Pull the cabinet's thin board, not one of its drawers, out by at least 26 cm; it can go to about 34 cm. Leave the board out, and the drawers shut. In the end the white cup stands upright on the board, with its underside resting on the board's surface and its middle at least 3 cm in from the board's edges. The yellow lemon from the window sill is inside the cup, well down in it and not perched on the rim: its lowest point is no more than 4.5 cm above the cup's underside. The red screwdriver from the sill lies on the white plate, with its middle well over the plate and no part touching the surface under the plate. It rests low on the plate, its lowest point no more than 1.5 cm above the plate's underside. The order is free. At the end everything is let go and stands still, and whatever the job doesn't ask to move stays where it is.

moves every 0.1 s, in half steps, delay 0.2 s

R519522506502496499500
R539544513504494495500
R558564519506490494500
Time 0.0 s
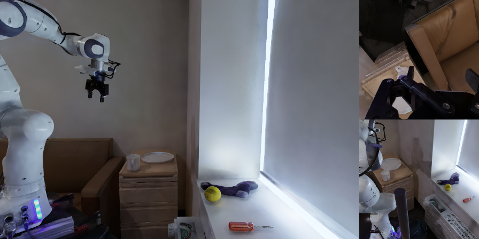C507 R382514525480597511412477541090e356450405

R557560517506490494500
R563564516505490493493
R568564516504490491493
R573568517506488490493
R561556512504490491500
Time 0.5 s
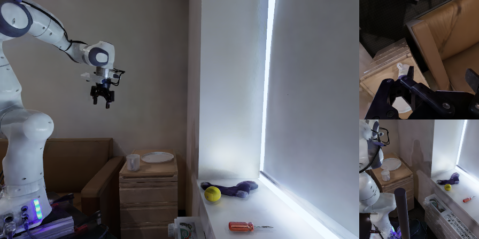C507 R389524528481597514410477536087e358449408

R562558514506488490500
R565560515506488490500
R570566517508488489500
R561556512504490491500
R564560513504490491493
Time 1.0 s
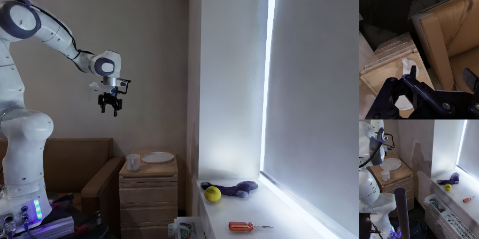C507 R400537532484597517407479530083e362449414

R567562514506488490493
R573568517506486490493
R561556512504488491500
R562558514504490491500
R562560519506488490500
